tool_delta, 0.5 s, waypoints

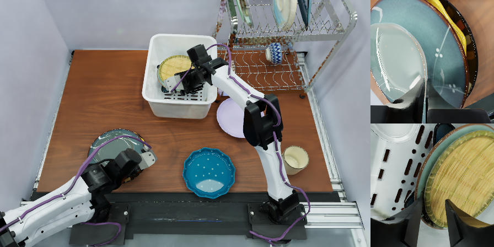R 14 868 655, -52 81 28, -34 -50 80, 35. L -223 906 322, 7 78 62, 52 50 -69, 3. Camera 971, 1 88 48, 100 -1 0

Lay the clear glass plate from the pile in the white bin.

R501496497502500501502 L502498500501500500497
